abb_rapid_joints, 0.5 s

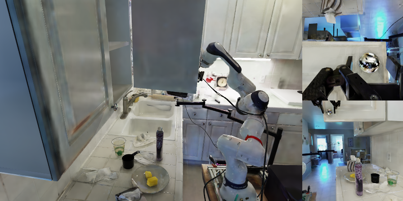R joints 47 -67 -50 -96 9 72 -62, 268 -171 522, 23 83 -51, -96 27 1, 55. Camera 473 861 820, 2 -93 -37, -100 -2 0
MoveAbsJ [47.2,-66.7,-49.8,-95.6,8.7,71.8,-61.6], vmax, fine, tool0;
g_MoveTo 55.3;

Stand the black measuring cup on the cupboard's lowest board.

MoveAbsJ [46.8,-66.7,-50.2,-95.7,9.1,71.7,-62.2], vmax, fine, tool0;
g_MoveTo 54.7;
